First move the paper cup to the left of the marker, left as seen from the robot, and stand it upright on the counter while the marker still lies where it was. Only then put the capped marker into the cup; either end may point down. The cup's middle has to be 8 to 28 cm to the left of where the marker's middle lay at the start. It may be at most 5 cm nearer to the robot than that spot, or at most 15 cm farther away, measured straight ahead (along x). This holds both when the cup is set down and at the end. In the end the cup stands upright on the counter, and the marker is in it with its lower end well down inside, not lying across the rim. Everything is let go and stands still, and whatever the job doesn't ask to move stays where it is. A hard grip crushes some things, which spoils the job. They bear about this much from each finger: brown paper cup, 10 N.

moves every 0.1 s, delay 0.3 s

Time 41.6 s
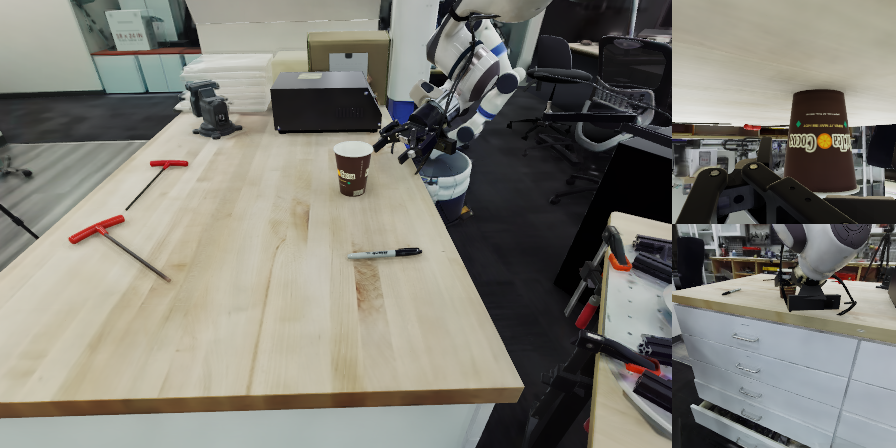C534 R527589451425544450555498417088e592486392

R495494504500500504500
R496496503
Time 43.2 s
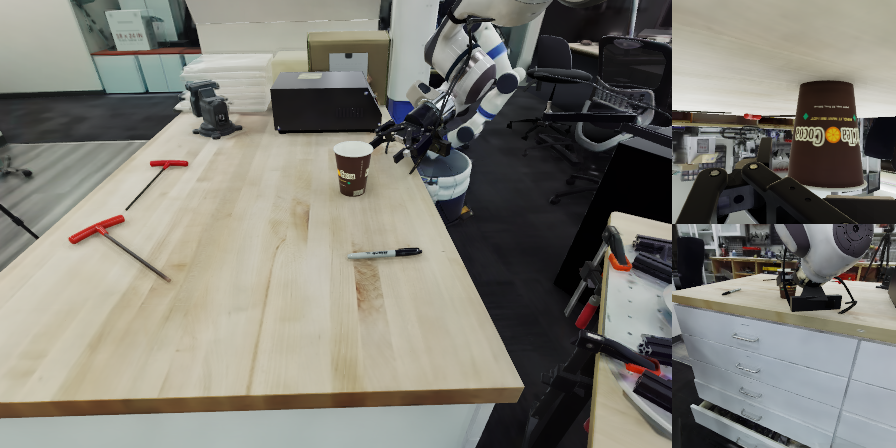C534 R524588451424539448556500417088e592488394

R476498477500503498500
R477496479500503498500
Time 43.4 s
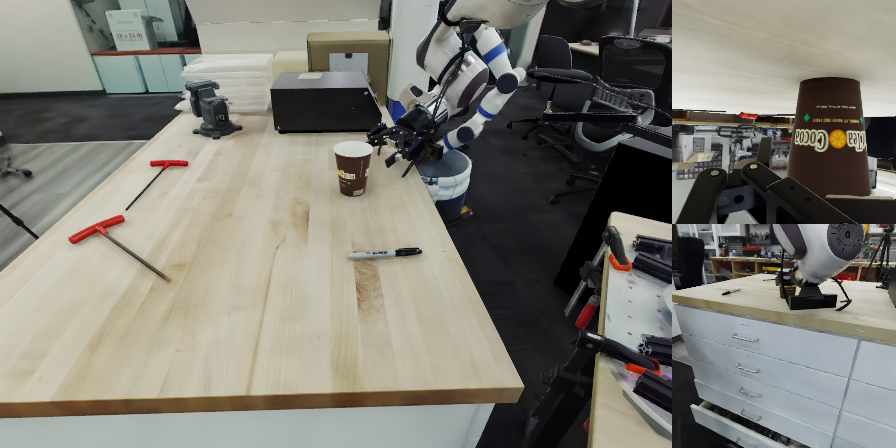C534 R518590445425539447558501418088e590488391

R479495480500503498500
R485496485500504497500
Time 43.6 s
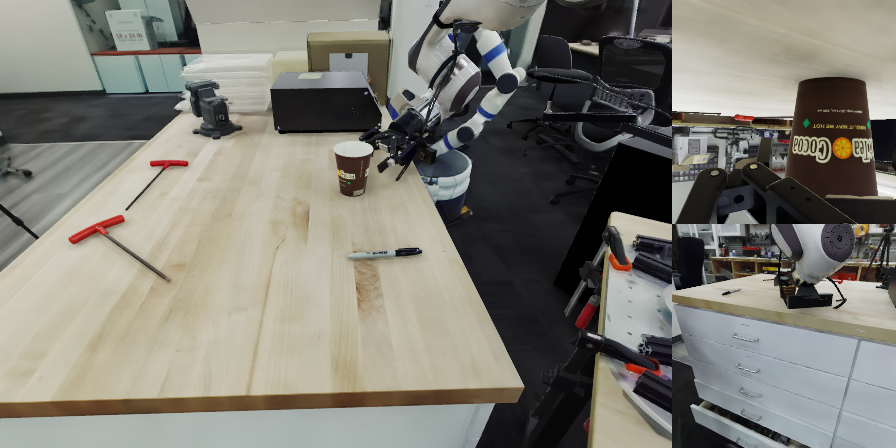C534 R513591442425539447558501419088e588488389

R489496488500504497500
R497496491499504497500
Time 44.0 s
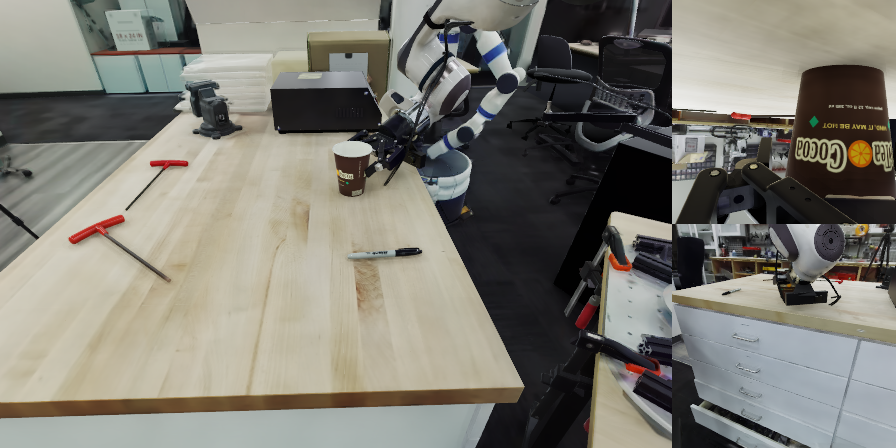C534 R506591437425539446559502419088e586487387

R504496495500504497494
R503495496500504497500
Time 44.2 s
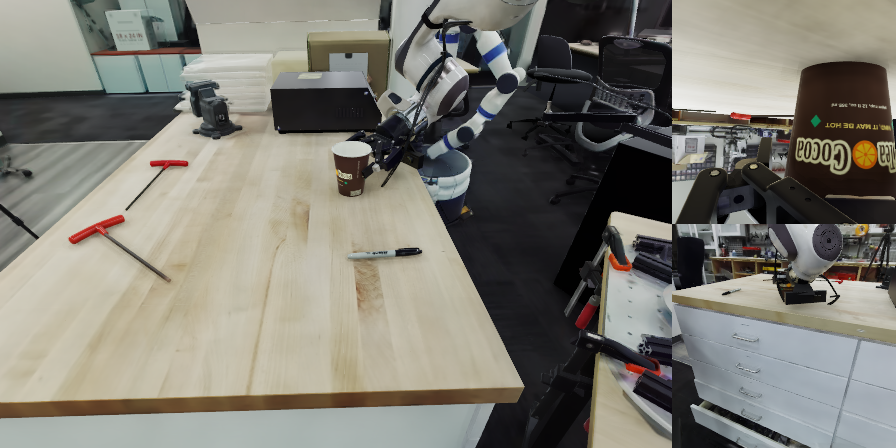C534 R505591436425539446559502419088e586487386

R502495496500503497500
R502496495500503497500
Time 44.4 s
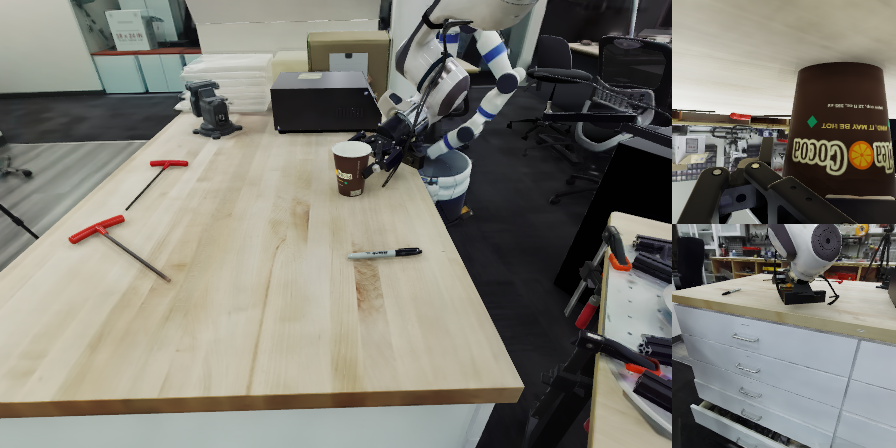C534 R505591436425539447558501419084e586487386

R502497495500503497500
R502497495500503498500
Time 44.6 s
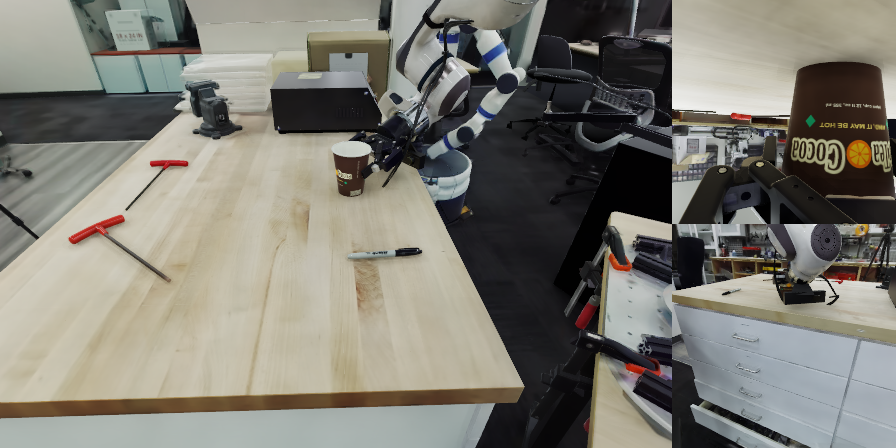C534 R505590436425539447558501419082e586486386

R502497496
R502498498
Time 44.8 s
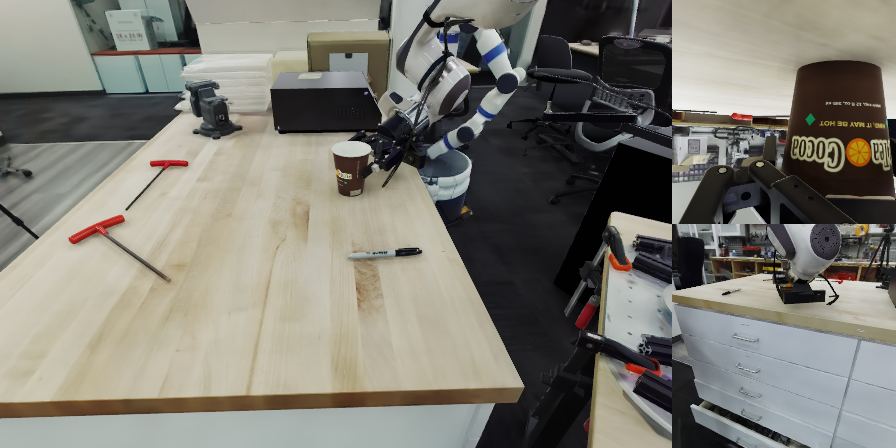C534 R505590436425540448558501418082e586486386

hold
R501496499
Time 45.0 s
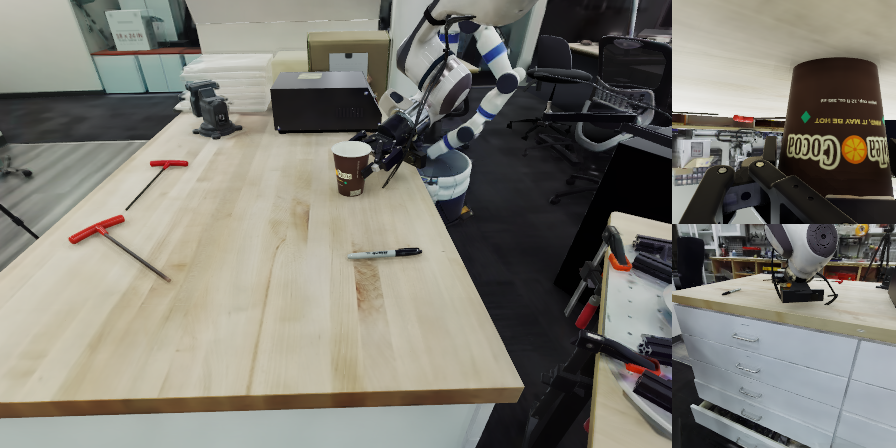C534 R506590435424541449556501417082e586484385

R500493498
R499486498
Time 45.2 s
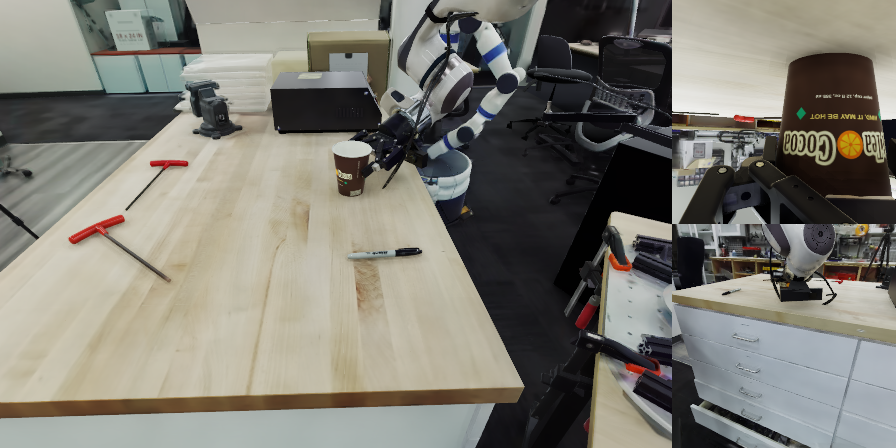C534 R506589434424541449556500417082e587483384

R499480498
R499467495
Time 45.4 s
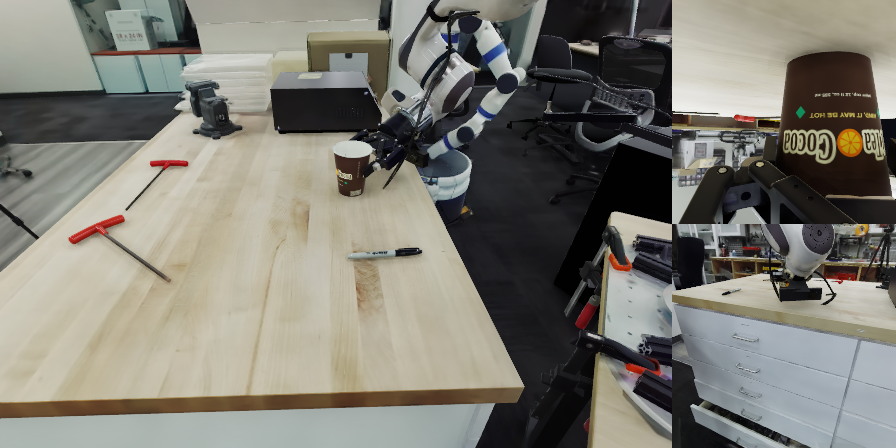C534 R506589434424541449555500417082e587482384

R499458492
R501467492
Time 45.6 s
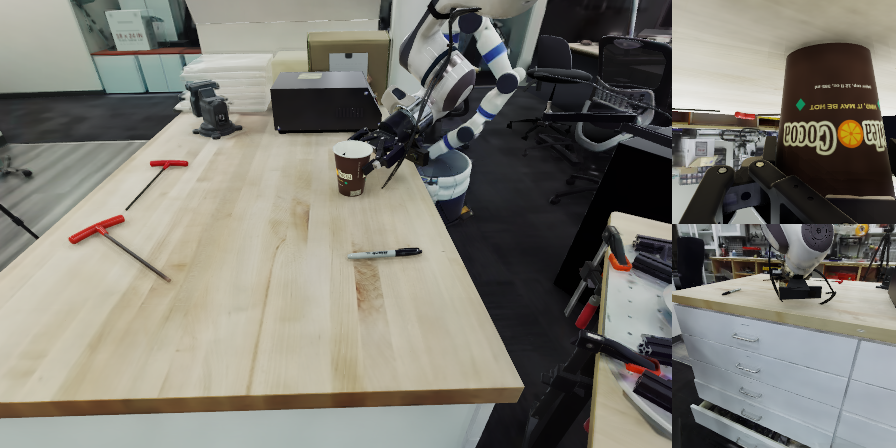C534 R506587434424540450555500417082e588481383

R503479494
R505493497501498498500
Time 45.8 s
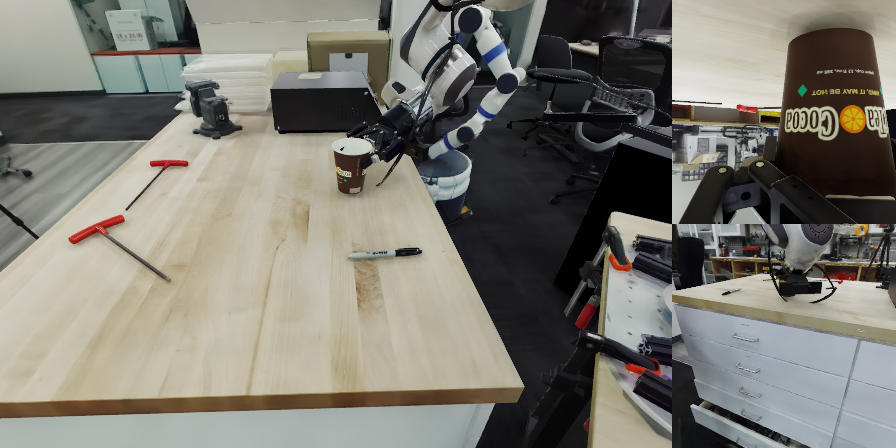C534 R505584434423540450555500416082e588479383

R506502499500498498500
R506506500500498497500
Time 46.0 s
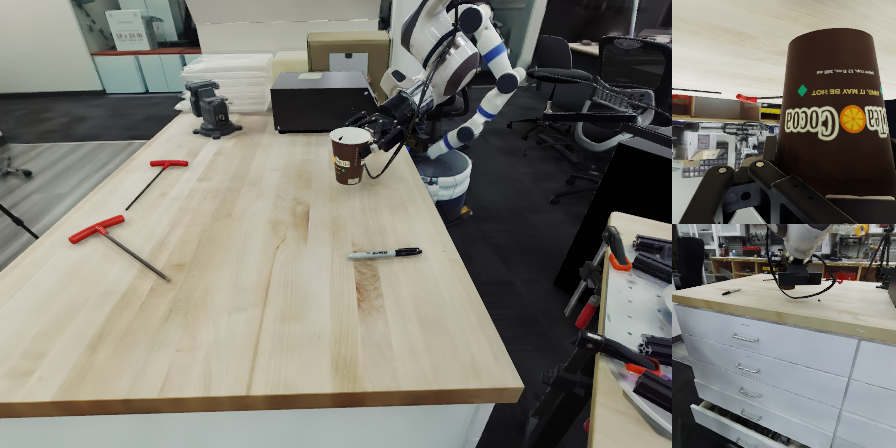C534 R504576433423539450554501416082e590475380

R504504501500498498500
R501502501
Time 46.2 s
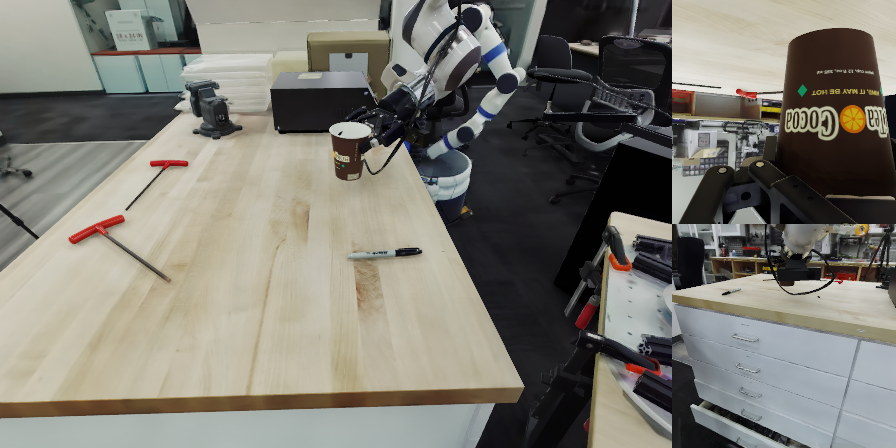C534 R504574432423539450554501416082e591473379

hold
hold
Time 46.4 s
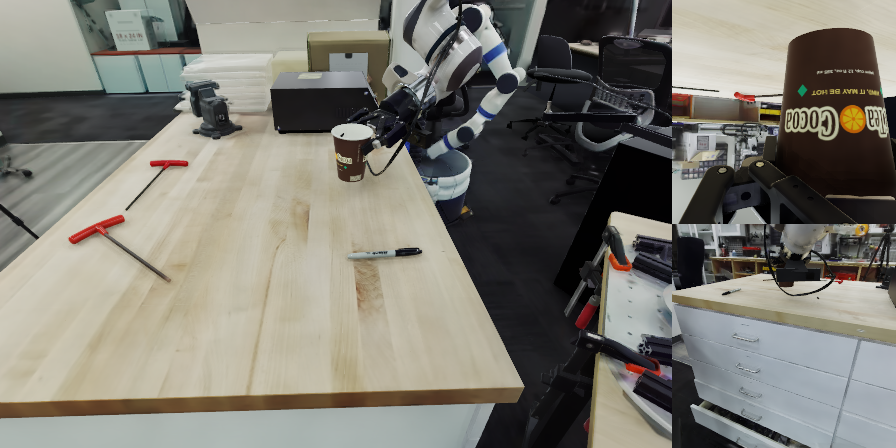C534 R505575432423540450555500416082e591473379

R498501501
R498501501
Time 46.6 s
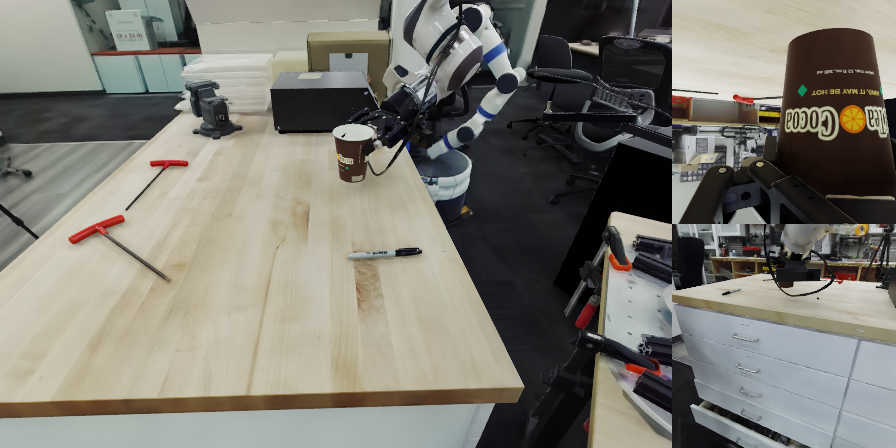C534 R506575432424541450555500416082e591473379

R499501502
hold
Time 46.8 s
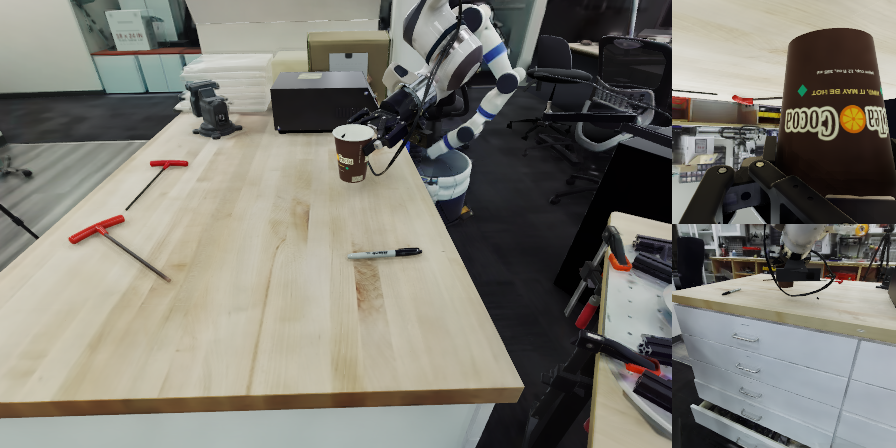C534 R506575432424541450555500417082e591473379

hold
hold
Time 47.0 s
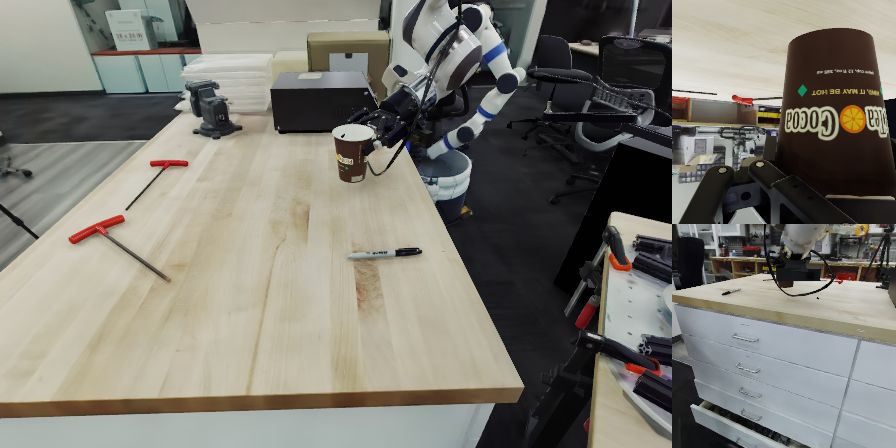C534 R506575432424541449555500417082e591473379

hold
hold
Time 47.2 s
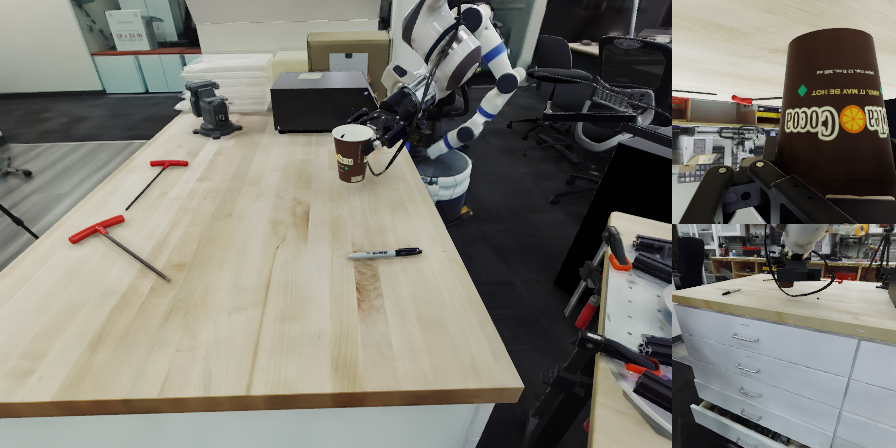C534 R505576432424541449556500417082e591473379

hold
hold
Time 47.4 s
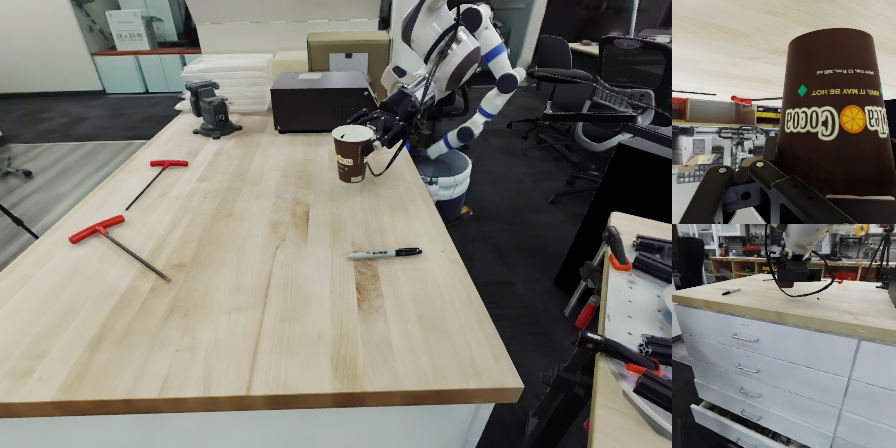C534 R505576432424541449556499417082e591474379

R496499489500498500500
R493498477500497500500
R488499464500495500500
R484498453501494500500
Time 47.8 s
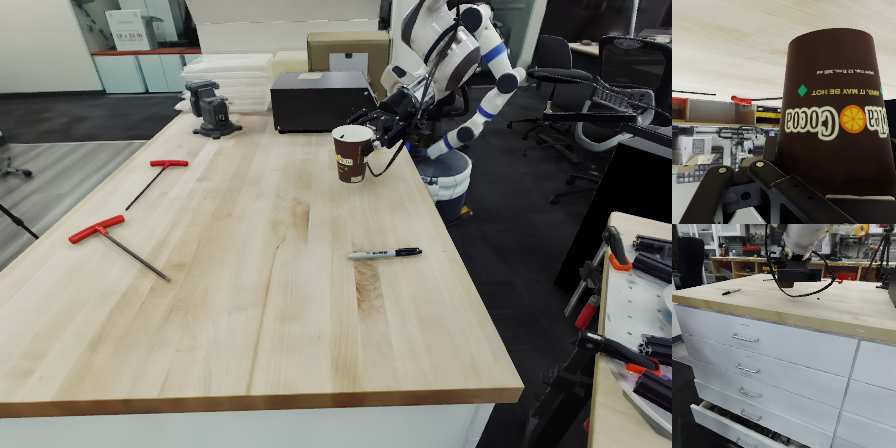C534 R505576432425541449556499417082e591474379

R485497450501494500500
R486496448501495501500
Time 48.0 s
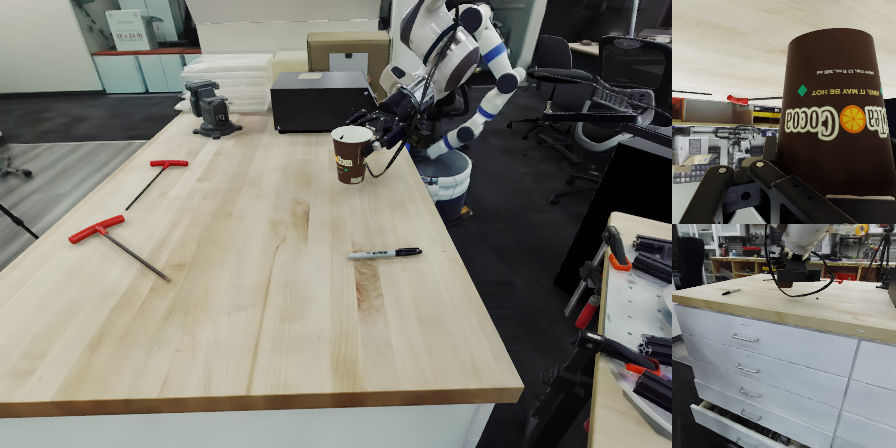C534 R504576430426541447558499418082e590474379

R488496449502496501500
R490496449503496501500
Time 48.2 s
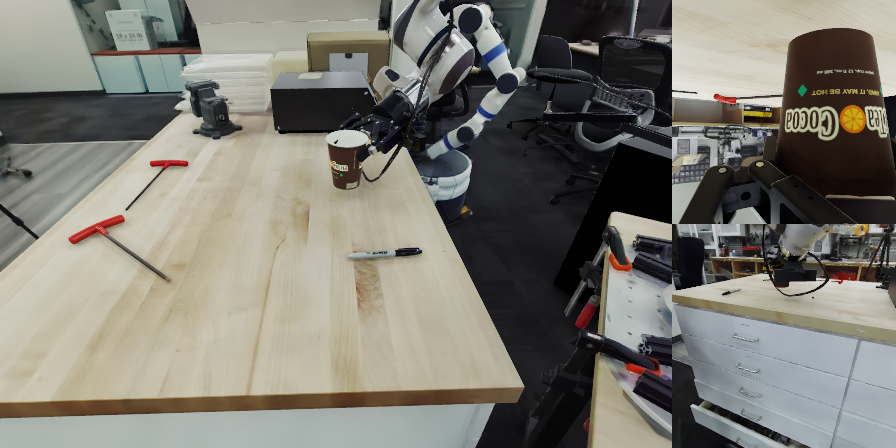C534 R501576423428540444561498421082e589474377

R495496462503498501500
R495496461503497501500
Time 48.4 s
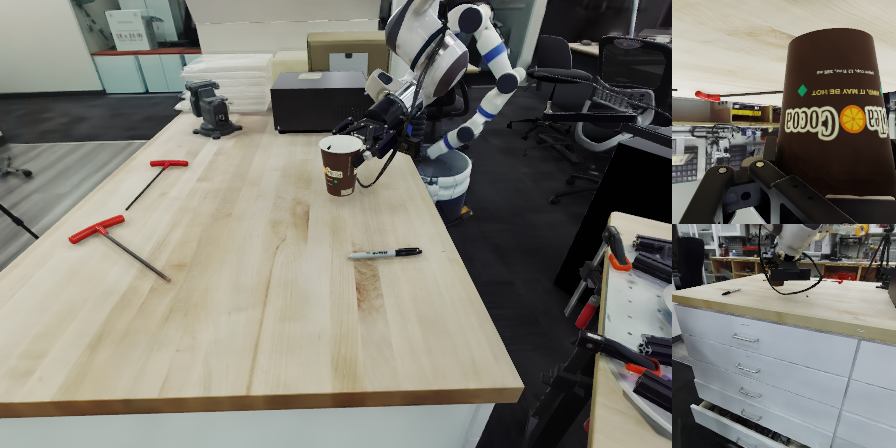C534 R498576416430540440564498423082e588473375

R495496459503497501500
R493496454503496501500
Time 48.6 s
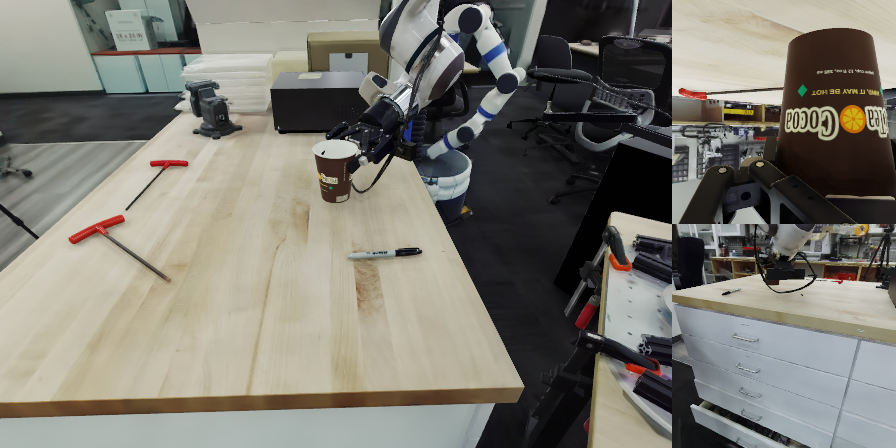C534 R496576410432540438566497425082e588472373

R495497463504497501500
R494497460504497501500
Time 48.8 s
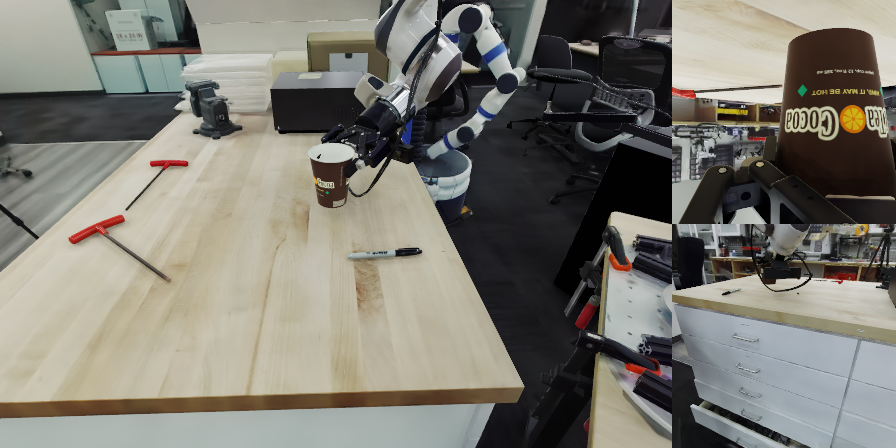C534 R494576405433539437568497426082e588471371

R494497458504496501500
R493497453503495501500
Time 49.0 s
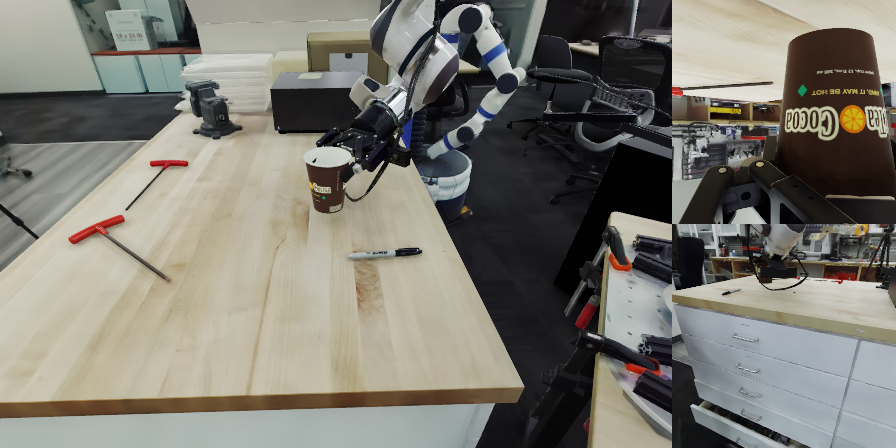C534 R492576399435539435570497428082e587470369

R496498463503497501500
R496498462504497501500
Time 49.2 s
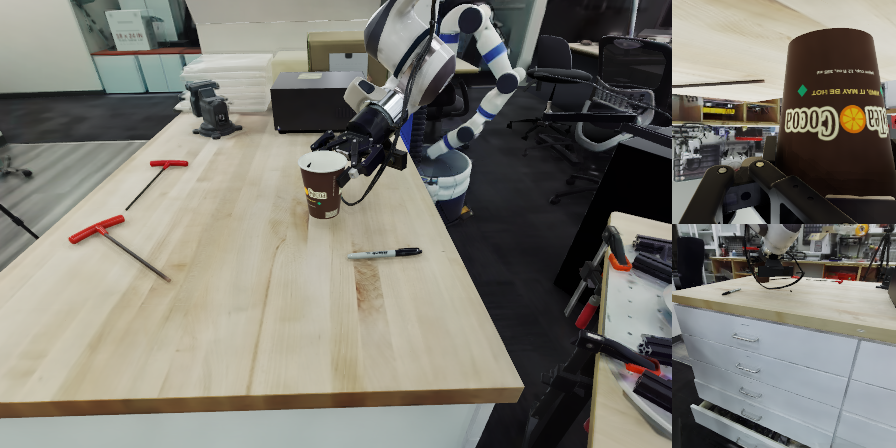C534 R490576394436539434571497430082e587470368

R495498460504497501500
R493497454503496501500
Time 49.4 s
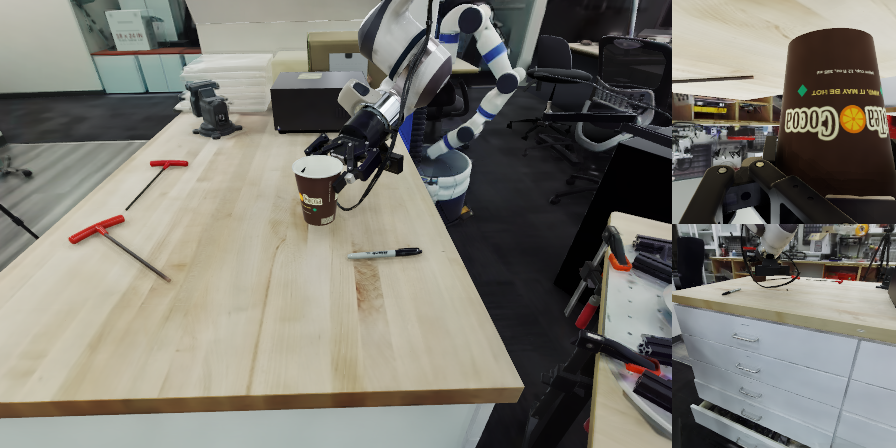C534 R488575388438539432573497432082e587469366

R496497463503497501500
R495498462503497501500
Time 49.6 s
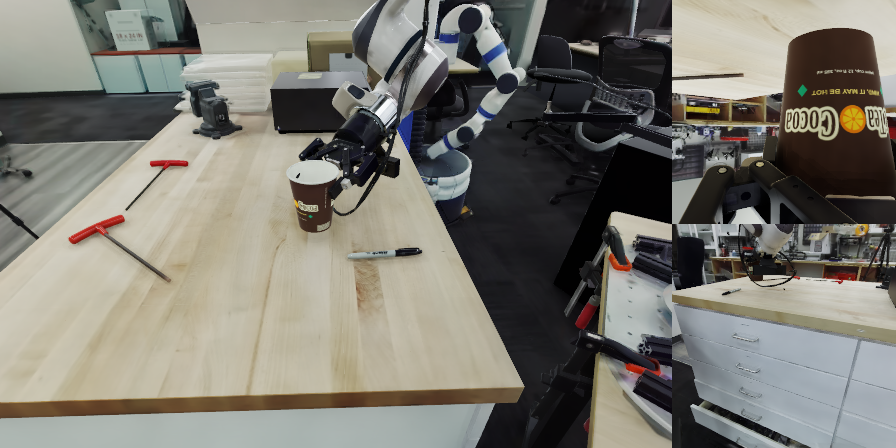C534 R487575383440539430575497434082e586469364

R495498460503497501500
R493498455503496501500
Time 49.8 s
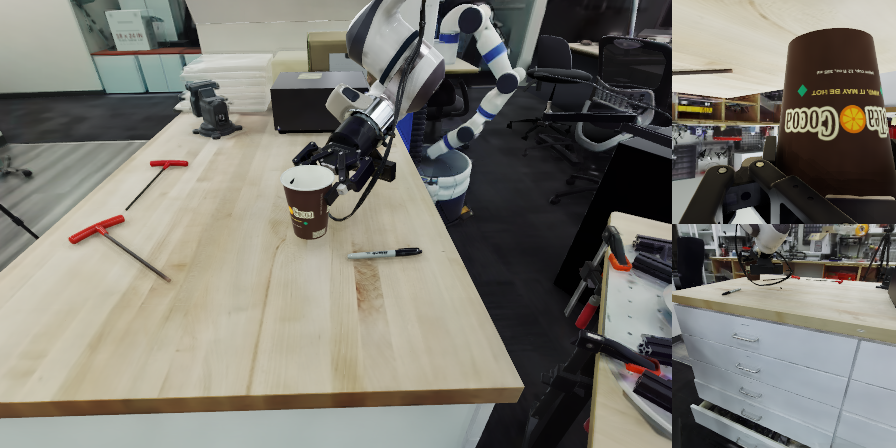C534 R485575378442539429576497436082e586468363

R495498464503497501500
R494498463503497501500
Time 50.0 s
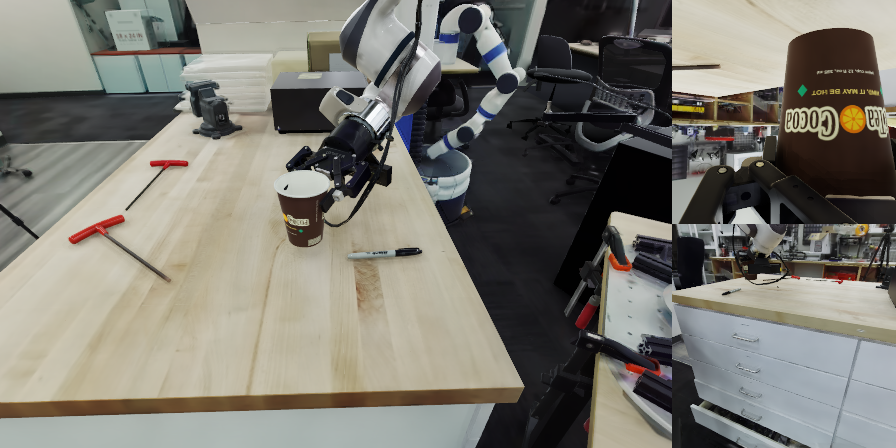C534 R483575372444539427579497438082e586468361

R492497461503497501500
R489497457503497501500
